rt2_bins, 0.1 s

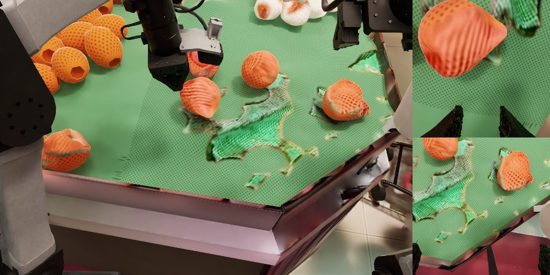R 277 -221 311, 49 1 -87, -2 -100 -2, 94. L 360 78 169, 10 -8 -99, -99 -12 -9, 32. Camera -84 -8 559, 61 4 -79, 3 -100 -3

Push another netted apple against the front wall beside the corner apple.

0 128 128 128 128 128 128 0 130 121 126 128 127 125 169
